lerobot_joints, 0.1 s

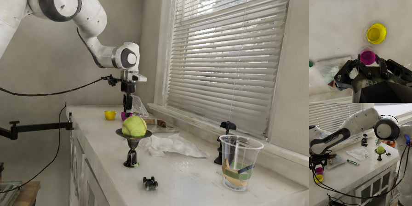R joints 16 23 29 -100 -14 120 52, 485 433 31, 0 0 -100, 1 100 0, 58. Camera 317 -591 241, 29 95 -13, 96 -28 9
{"j1.pos": 16.3, "j2.pos": 23.2, "j3.pos": 29.1, "j4.pos": -99.6, "j5.pos": -13.6, "j6.pos": 119.9, "j7.pos": 51.8, "grip.pos": 66}

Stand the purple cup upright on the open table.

{"j1.pos": 15.7, "j2.pos": 21.6, "j3.pos": 29.4, "j4.pos": -100.2, "j5.pos": -12.7, "j6.pos": 119.0, "j7.pos": 51.2, "grip.pos": 21}
